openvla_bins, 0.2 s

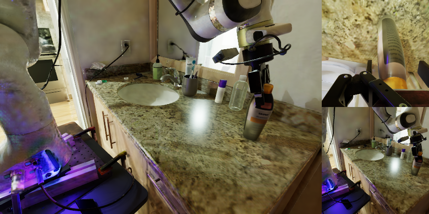R 316 -22 473, 25 95 21, 66 -32 68, 72. Camera 327, 2 -90 -45

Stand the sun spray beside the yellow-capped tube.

128 128 128 128 128 128 208
